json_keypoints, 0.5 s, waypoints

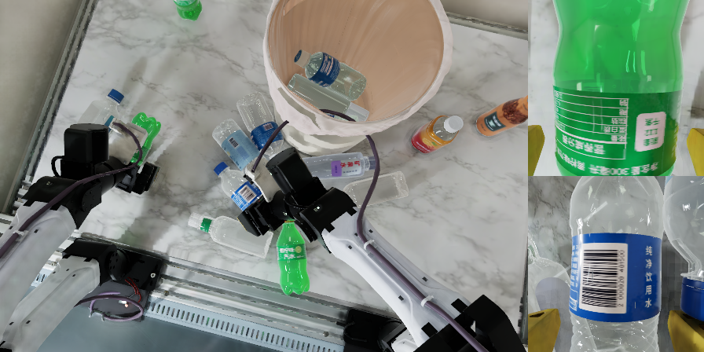R 194 34 40, -8 54 -84, 79 -47 -38, 70. L 227 337 25, 43 10 -90, -17 -97 -19, 89. Camera 143 8 759, 16 4 -99, 24 -97 0
{"right": {"points": [204.3, -30.8, 140.2, 158.7, 55.5, 57.1, 230.2, 13.3, 22.7]}, "left": {"points": [174.9, 325.0, 132.8, 217.5, 284.3, 14.8, 236.2, 390.1, 35.8]}}

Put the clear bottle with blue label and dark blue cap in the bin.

{"right": {"points": [199.6, -24.6, 122.2, 158.4, 63.9, 39.0, 229.8, 20.1, 5.9]}, "left": {"points": [183.7, 326.9, 120.6, 233.7, 290.5, 7.0, 250.9, 383.3, 25.7]}}
